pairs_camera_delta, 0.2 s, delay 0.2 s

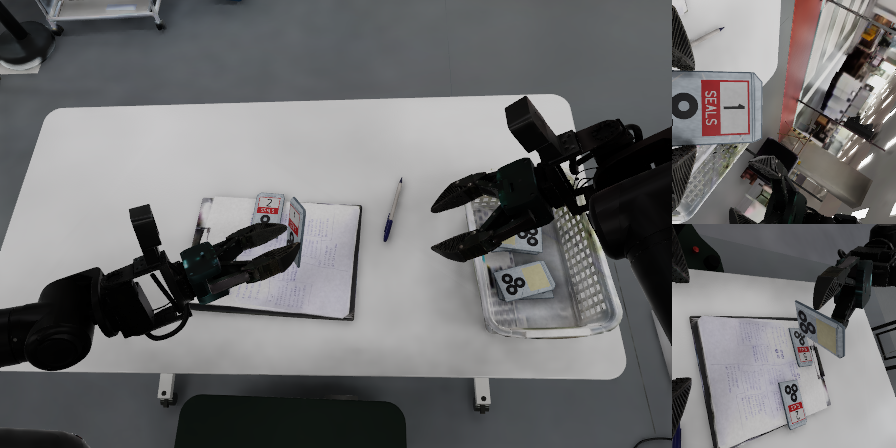R 140 10 695, -77 34 54, 13 -74 66, 71. L -68 21 733, 89 -36 26, 41 42 -81, 57. Camera 858, -7 -41 -91

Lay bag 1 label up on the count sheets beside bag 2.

R: position x=+35 y=-5 z=+21 rotation rx=+1.9 ry=+8.6 rz=-5.1 grip=+1 | L: position x=-22 y=-9 z=+24 rotation rx=-4.6 ry=-8.5 rz=-0.4 grip=-16
